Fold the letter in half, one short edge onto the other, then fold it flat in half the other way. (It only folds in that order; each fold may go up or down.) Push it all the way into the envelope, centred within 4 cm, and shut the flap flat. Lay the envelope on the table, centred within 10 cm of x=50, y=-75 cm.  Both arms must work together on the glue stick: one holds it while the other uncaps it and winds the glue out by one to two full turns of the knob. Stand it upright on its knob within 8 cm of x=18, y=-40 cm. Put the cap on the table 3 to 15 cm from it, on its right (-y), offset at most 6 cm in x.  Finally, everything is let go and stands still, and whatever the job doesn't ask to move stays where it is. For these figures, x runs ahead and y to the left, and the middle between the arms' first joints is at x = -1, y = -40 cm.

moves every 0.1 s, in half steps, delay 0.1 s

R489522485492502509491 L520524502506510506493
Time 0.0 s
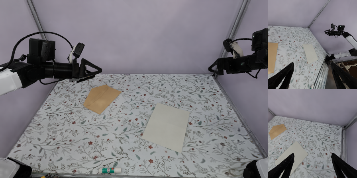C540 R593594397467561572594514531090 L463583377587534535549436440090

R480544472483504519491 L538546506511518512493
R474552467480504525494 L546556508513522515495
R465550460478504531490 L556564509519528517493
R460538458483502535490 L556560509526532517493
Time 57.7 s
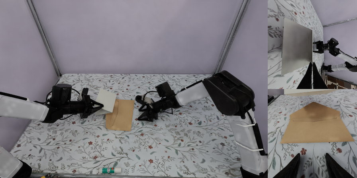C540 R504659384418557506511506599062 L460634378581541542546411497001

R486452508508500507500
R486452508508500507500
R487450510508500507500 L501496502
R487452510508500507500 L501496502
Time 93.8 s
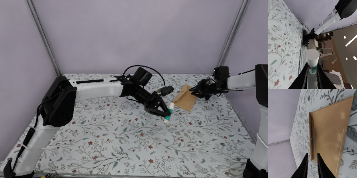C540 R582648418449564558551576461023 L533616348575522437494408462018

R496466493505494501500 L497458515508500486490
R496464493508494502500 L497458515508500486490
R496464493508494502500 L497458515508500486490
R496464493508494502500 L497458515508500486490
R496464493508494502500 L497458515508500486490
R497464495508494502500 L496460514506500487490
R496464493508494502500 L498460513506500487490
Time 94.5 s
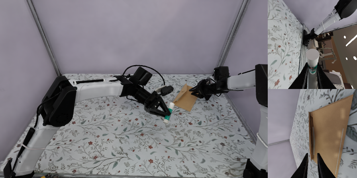C540 R582647417449564557551576461023 L533615349575521437494408461018

R497466495505494501500 L498466508506502490490
R499474494505496501500 L498470501504502491490
R499478494 L499472498505502493490
R500478496 L498480497
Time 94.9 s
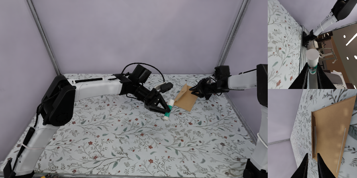C540 R582646417448563558552577462023 L533613350576520438491409460018

R500478496 L496482498
R500478496 L497482499
R500478496 L497482499
R500478496 L496482498
R500478496 L496482498
R499478498 L497482499
R499486498 L496482498
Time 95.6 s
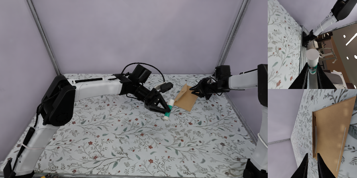C540 R582644417447562559552578464023 L533613350576520438491409460018

R499496498 L497482499
L498482497
R499504498 L496482498
R499504498 L497482499
R488498516495504496477 L496482498
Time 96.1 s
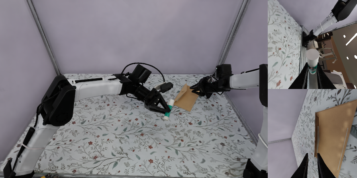C540 R582643417447561559552578465023 L533613350576520438491409460018

R475492533493506492477 L496482498
R463506544494506494488 L497482499
R454524552497506495500 L496482498
R471572530492506498500 L496482498
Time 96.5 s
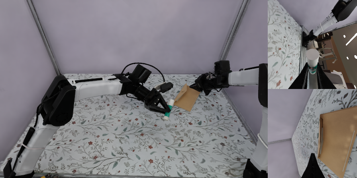C540 R578638421448561560554578467000 L533613350576520438491409460018

R495602515489508497500 L497482499
R514598508494510497500 L496482498
R518590503497508499500 L496482498
R518582503499508498500 L497482499
